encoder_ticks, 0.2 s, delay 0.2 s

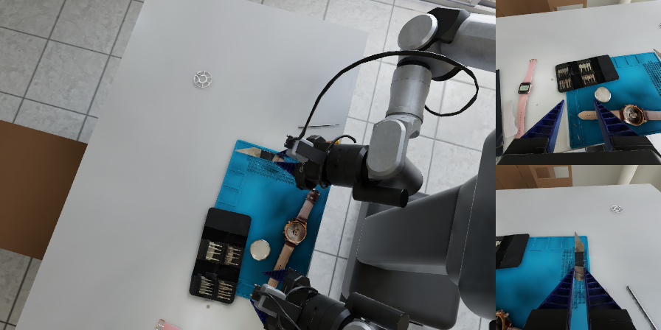R joints -45 -31 74 -119 10 94 0, 389 -63 42, 79 -2 -62, -2 -100 0, 20. L joints -32 82 -64 -143 5 63 3, 352 227 85, 70 -10 -71, -14 -99 0, 60. Camera 395 175 972, 6 -21 -98, -96 -28 0
1541,1691,2890,698,2158,3112,2044,20,1680,2977,1325,420,2102,2764,2080,60

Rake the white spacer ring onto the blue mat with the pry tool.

1566,1738,2939,759,2218,3101,2078,17,1680,2977,1325,420,2102,2764,2080,60
